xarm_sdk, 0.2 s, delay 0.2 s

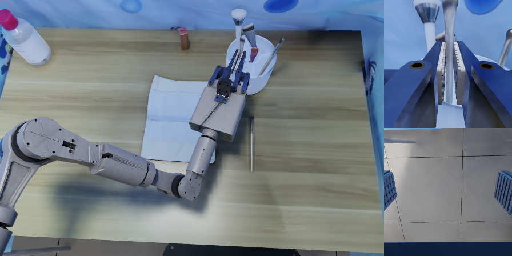R 394 -415 131, -1 2 -100, 100 -3 -1, 81. L 632 36 135, 95 -30 -3, -30 -95 9, 7. Camera 235 92 768, 33 7 -94, 6 -100 -5
right.set_servo_cartesian([393.5, -414.8, 130.9, -179.4, -1.4, 88.5])
right.set_gripper_position(850)
left.set_servo_cartesian([631.6, 36.4, 134.9, 109.4, -84.3, 53.2])
left.set_gripper_position(73)

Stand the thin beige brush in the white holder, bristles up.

right.set_servo_cartesian([393.7, -414.7, 131.1, -179.5, -1.4, 88.6])
left.set_servo_cartesian([631.2, 35.1, 135.3, 110.3, -83.8, 52.1])
left.set_gripper_position(282)
